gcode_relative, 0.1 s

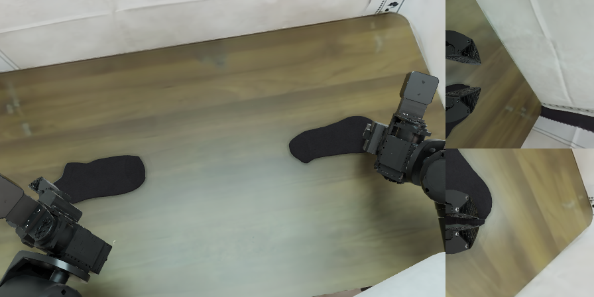R 503 -328 17, 49 -28 -82, -49 -87 0, 9. L 451 369 108, 58 52 -63, 72 -69 9, 33. Camera 156 65 880, 39 -7 -92, -17 -99 0

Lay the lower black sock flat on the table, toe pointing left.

T1 G91 G1 X-0.1 Y-0.9 Z0.2 A-0.2 B0.1 C0.1 S0.0
T2 G91 G1 X0.0 Y0.0 Z0.0 A0.0 B0.0 C0.0 S34.0
